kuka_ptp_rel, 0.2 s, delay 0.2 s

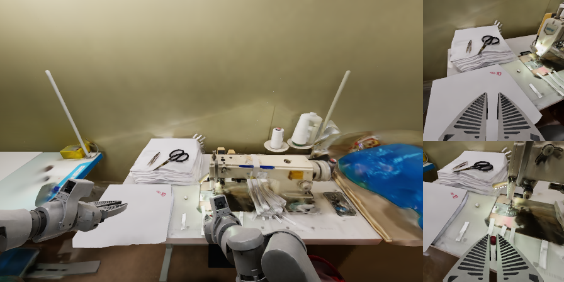R joints -62 -9 -33 -138 36 -71 -46, 446 32 80, 69 23 -68, 31 -95 0, 12. L joints 87 35 -40 -140 -33 63 -30, 443 349 153, 70 -27 -67, -36 -93 0, 21. Base. Camera 52 24 664, 85 1 -53, 0 -100 -1

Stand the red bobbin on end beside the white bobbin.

R: PTP_REL {A1 7.36, A2 5.58, A3 -1.17, A4 12.10, A5 -1.08, A6 2.23, A7 0.69}
R: GRIP(7.7)
L: GRIP(22.8)
